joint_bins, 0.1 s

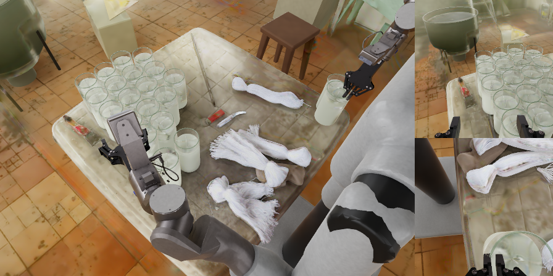R joints 59 119 -86 -134 29 1 54, 181 -283 193, 6 50 -86, 100 -9 2, 5. L joints 6 12 -30 -127 0 48 -46, 470 338 318, 93 -24 -28, -26 -97 -3, 70. Camera 66 468 857, 40 -41 -82, -72 -70 0

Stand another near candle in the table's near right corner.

125 124 122 132 123 126 122 0 128 128 128 128 128 128 128 255
